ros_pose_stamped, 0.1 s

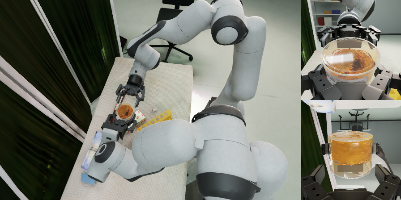R 532 -6 272, 2 100 -6, -100 2 1, 85. L 531 27 240, -2 -98 -20, -100 2 1, 78. Camera 319 378 1002, 12 -51 -85, -97 -24 0
right_pose: {position: {x: 0.5316, y: -0.0063, z: 0.2716}, orientation: {x: -0.510, y: 0.521, z: 0.481, w: 0.486}}
right_gripper: {position: 0.0848}
left_pose: {position: {x: 0.5307, y: 0.0274, z: 0.2398}, orientation: {x: 0.544, y: -0.549, z: 0.442, w: 0.454}}
left_gripper: {position: 0.0779}

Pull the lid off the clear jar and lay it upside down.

right_pose: {position: {x: 0.5321, y: -0.0020, z: 0.2708}, orientation: {x: -0.510, y: 0.522, z: 0.482, w: 0.485}}
right_gripper: {position: 0.0850}
left_pose: {position: {x: 0.5308, y: 0.0273, z: 0.2397}, orientation: {x: 0.545, y: -0.548, z: 0.442, w: 0.455}}
left_gripper: {position: 0.0379}
